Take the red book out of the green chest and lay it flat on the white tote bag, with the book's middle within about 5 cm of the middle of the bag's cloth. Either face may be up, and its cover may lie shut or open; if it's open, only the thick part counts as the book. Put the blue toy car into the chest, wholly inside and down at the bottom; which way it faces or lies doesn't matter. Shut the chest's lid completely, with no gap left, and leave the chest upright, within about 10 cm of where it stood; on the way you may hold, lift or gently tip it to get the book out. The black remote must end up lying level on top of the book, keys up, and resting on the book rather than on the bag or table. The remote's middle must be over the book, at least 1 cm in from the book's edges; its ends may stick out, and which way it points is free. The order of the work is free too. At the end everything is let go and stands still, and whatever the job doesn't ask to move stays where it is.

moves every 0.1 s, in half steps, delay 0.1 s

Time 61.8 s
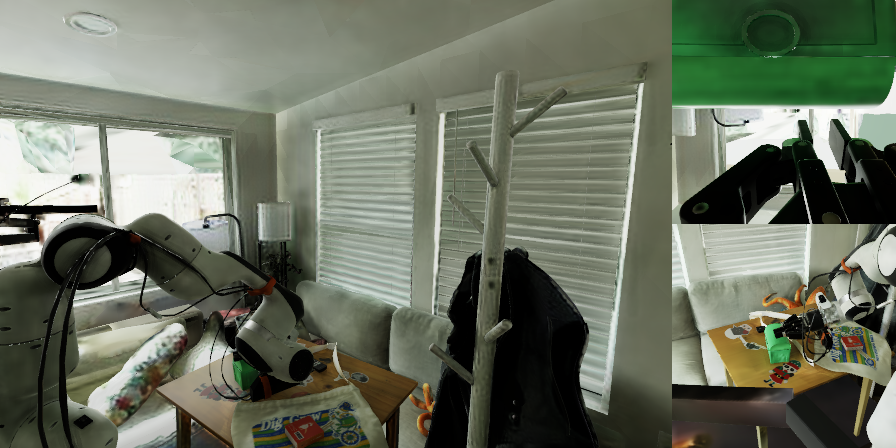C507 R432624499444528578419500441020e394529395

R500508494493498496500
R500508494493498496500
R501506496494500497500
hold
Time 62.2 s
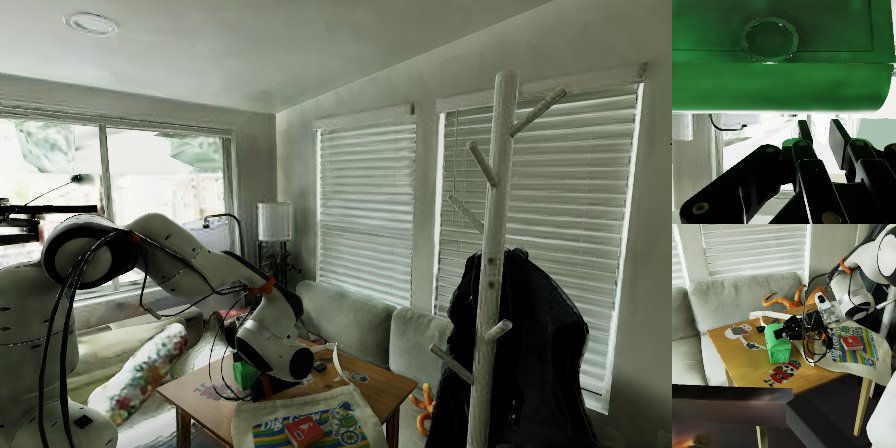C507 R432625498443530577420501440020e394529396

R501498496
R501496496
R500494497
R499494499
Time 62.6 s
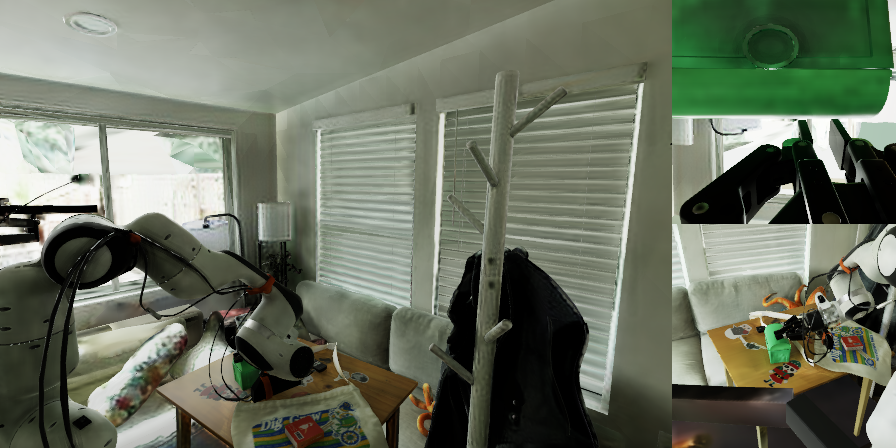C507 R432626498444531577419500441020e394529395

R497496500
R497498500
hold
hold
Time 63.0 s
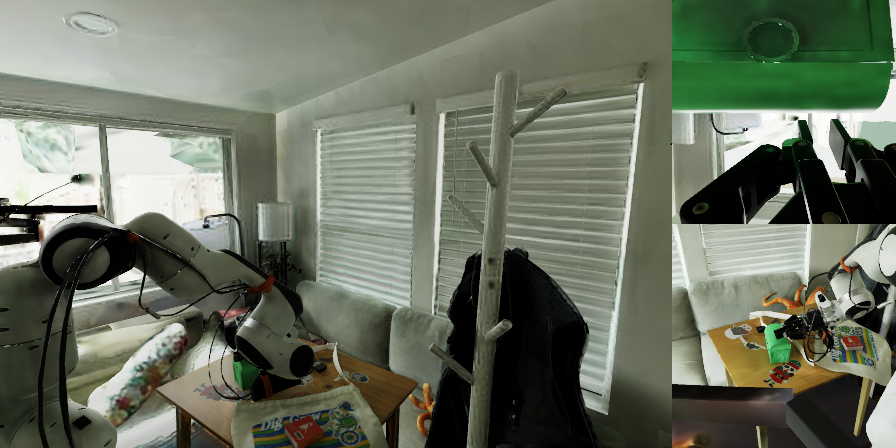C507 R432625498444531577419500441020e393528394

hold
R504478501487498490500
R511456506476496479500
R537452523467494470540
R559454542467494468540
R554474539476496476539
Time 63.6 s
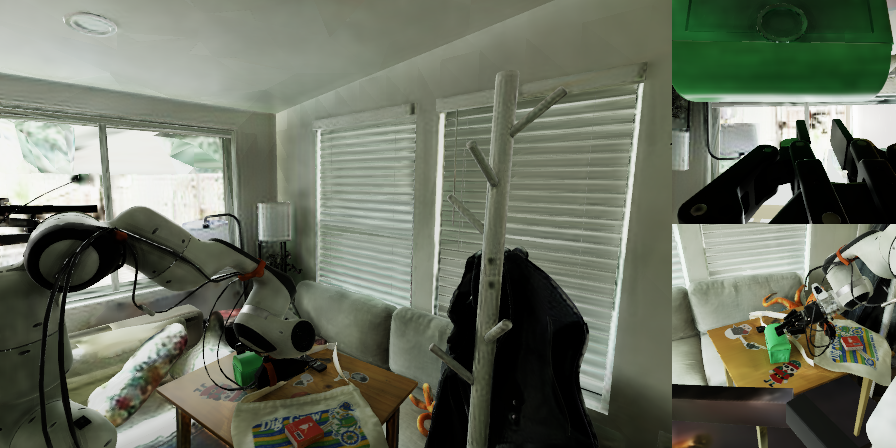C507 R435622499446546571421501439027e391528391

R562498545473496476531
R569518549469494475522
R561524547472494480514
R568526556469492477505
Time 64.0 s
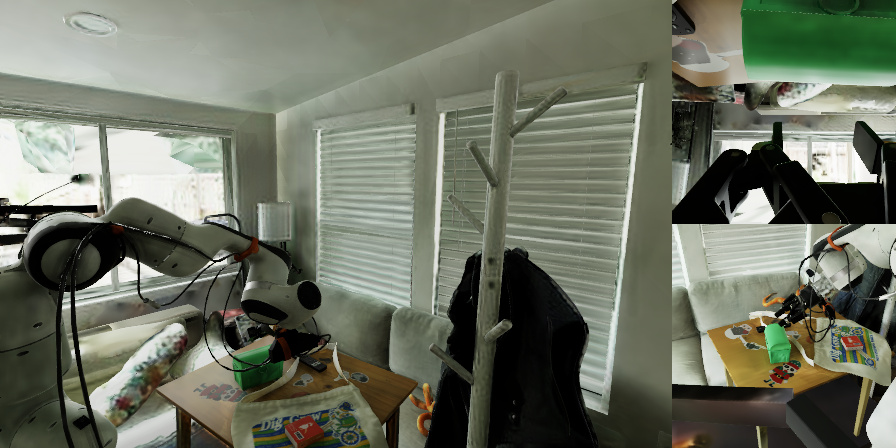C507 R444617503453561564421504438060e390528392

R577530559465492476500
R567528552470494479500
R572526558469494477500
R578528561466492475500
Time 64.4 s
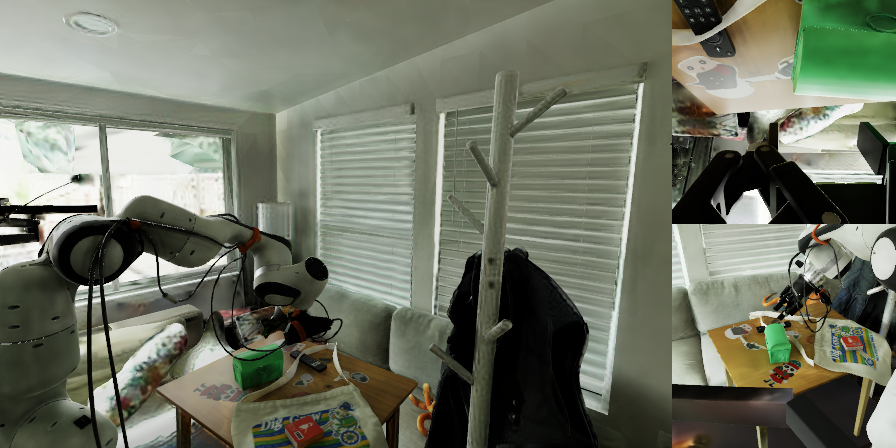C507 R454618509461576552423505436062e393529401

R567526552470494479500
R568536556466492477500
R569546555463492475500
R568566551458492472500
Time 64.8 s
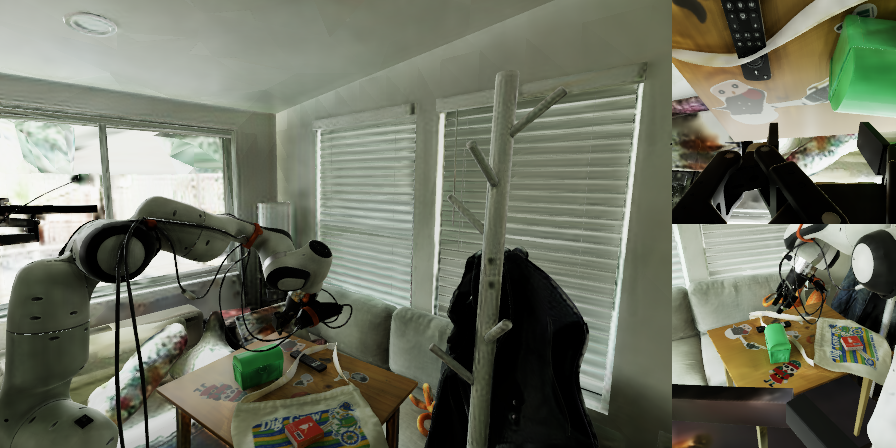C507 R464619514471587540425506434062e396533411

R562582551455490469500
R550598544456490470500
R538602538459492473500
R531596531466494477500
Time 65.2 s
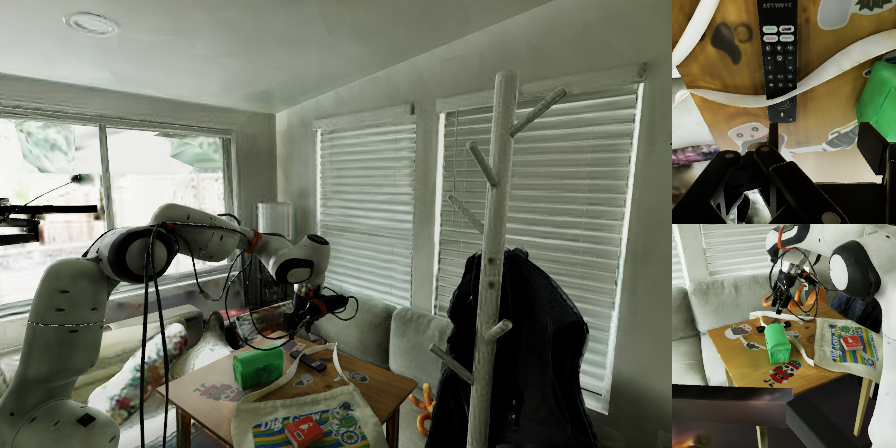C507 R471627518483596523428504431062e398537420

R523570523476496485500
R520558517479496487500
R518550513482496487500
R517548511483496489500
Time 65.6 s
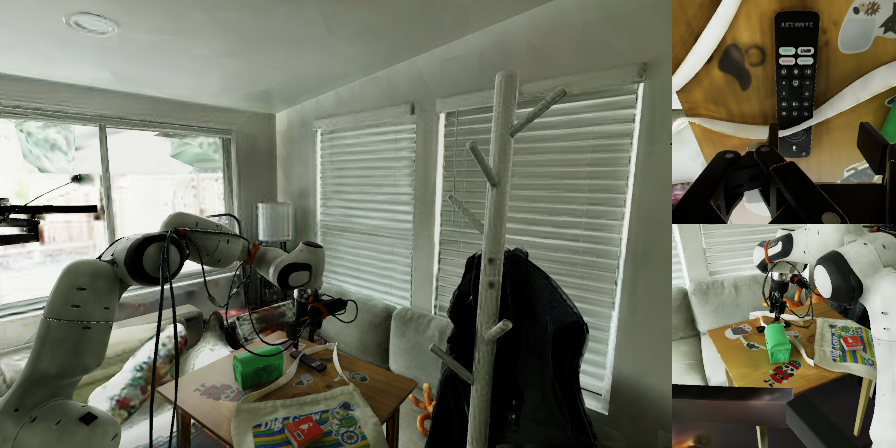C507 R474636521492599511430503429062e399542429

R514548511484496490500
R511546511483498492500
R511544508486498492500
R511542508486498492500
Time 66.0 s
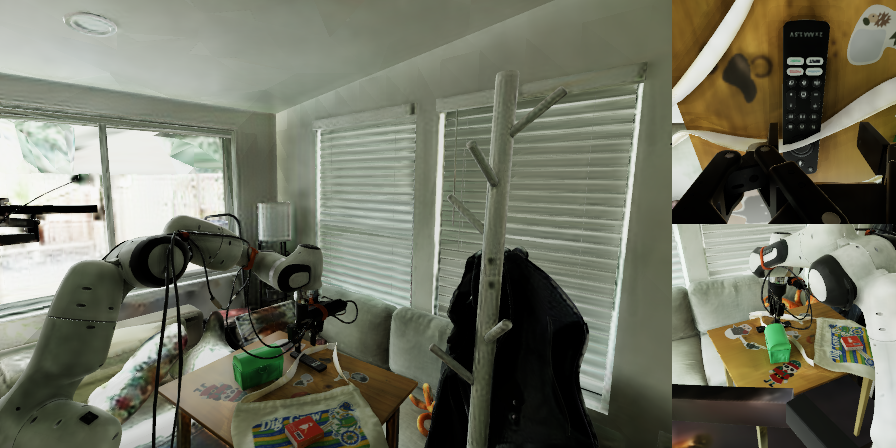C507 R475639521496600507430502428062e399543431

R510542507486496492500
R509540508487498493500
R507534507489498494500
R506528506492498497500
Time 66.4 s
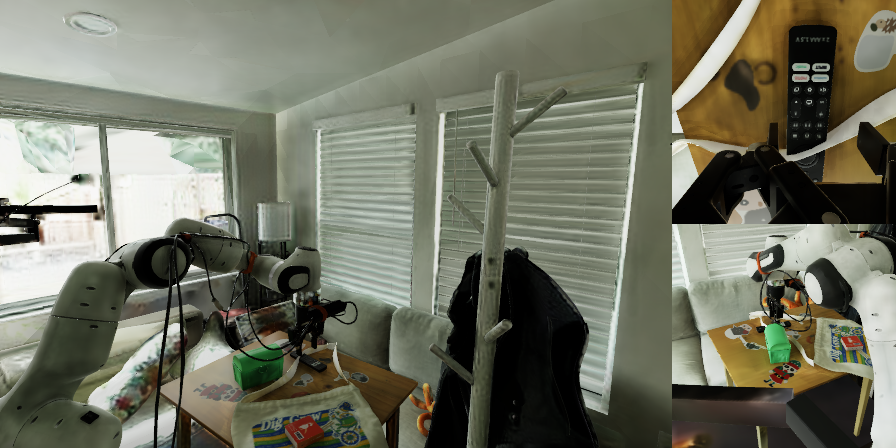C507 R476642522499600504431502428062e399545433

R504524504492498497500
R504522504493498499500
R503522503493498499500
R501522504493498499500
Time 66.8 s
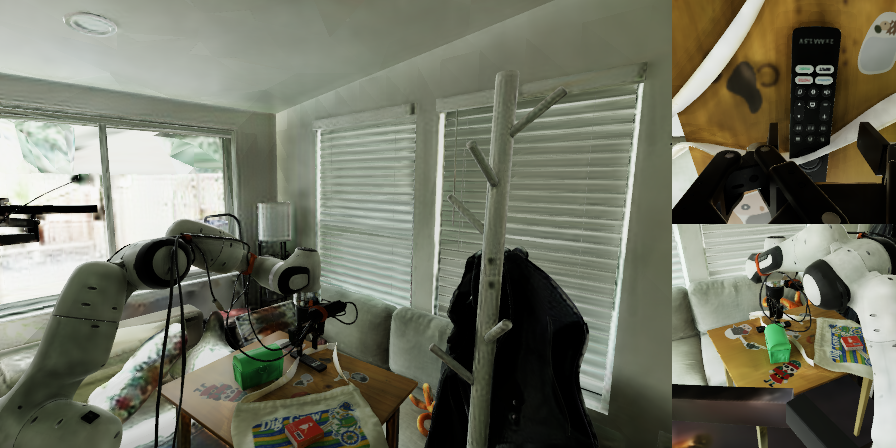C507 R477643522500600503431502428062e399546434

R500516503
R499508501
hold
R497494494
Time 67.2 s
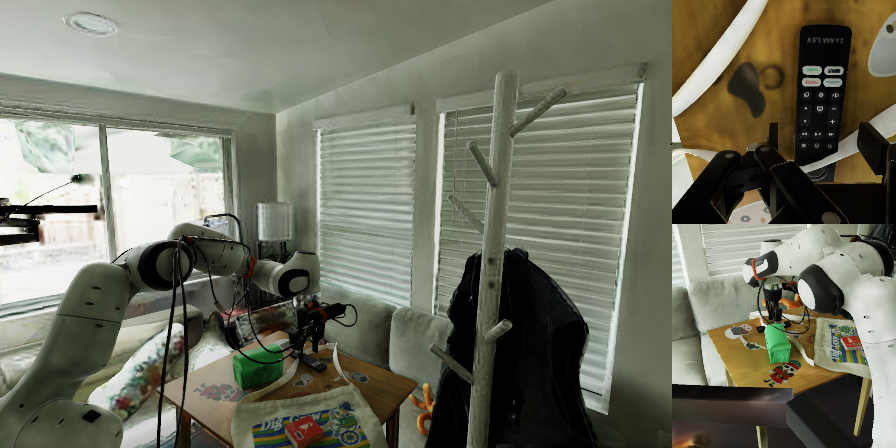C507 R477646523501600500431501427062e399548437

R497494494
R496494496
R494498497
R494498497
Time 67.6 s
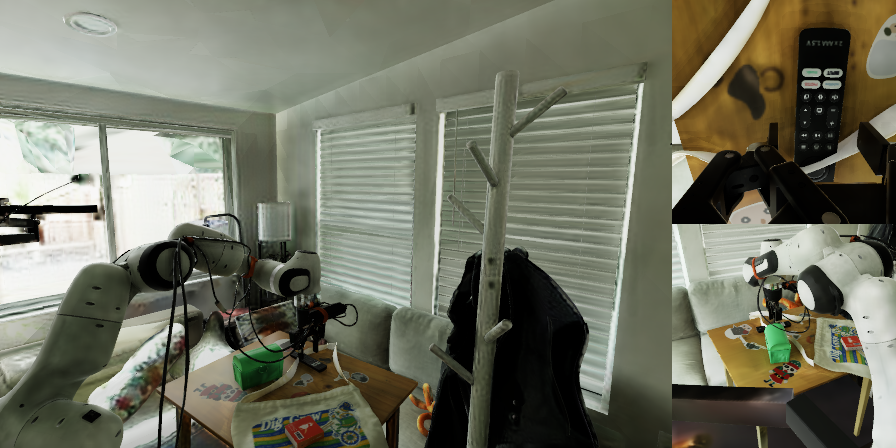C507 R477645523501600499431500427062e399548437

R496498499
R496498499
R496498499
R496498499
R494510500501502501500
R496522501
R496536501
R497548503
R501542504503504500494
R506534508503504500494
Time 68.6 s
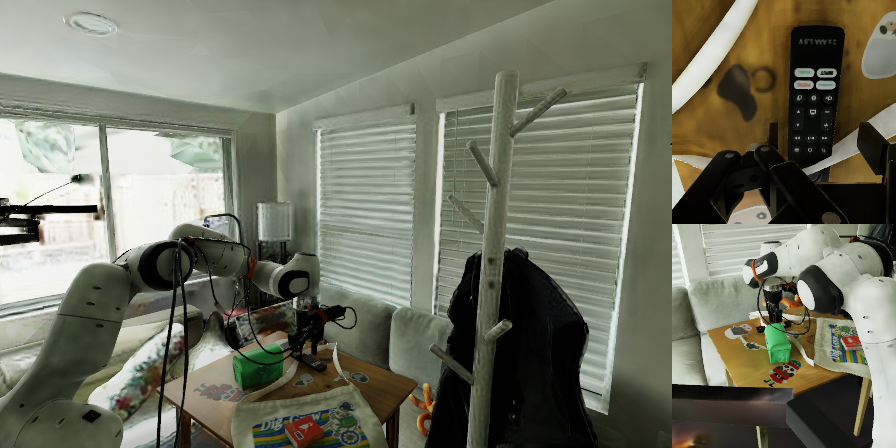C507 R476648522500600498431499427061e399548437

R509524511
R509518511506504500500
R510514513504502499500
R510514513
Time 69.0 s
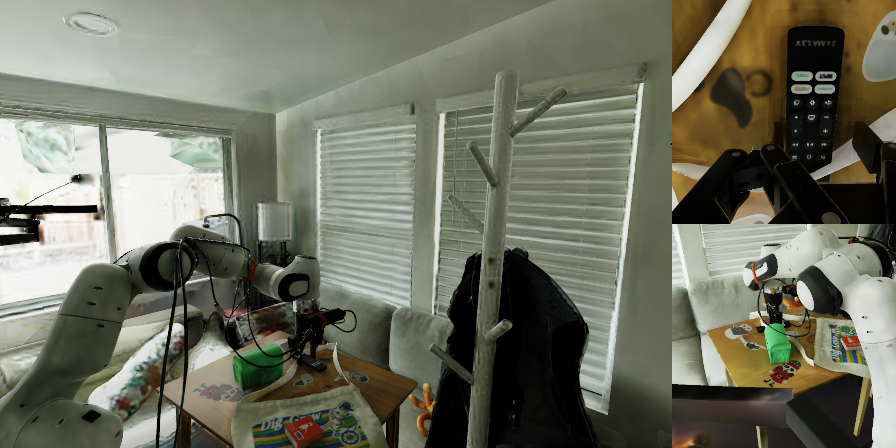C507 R476649521499600498431498428056e399549438

R507514510
R506512508
R503506506
R501502504
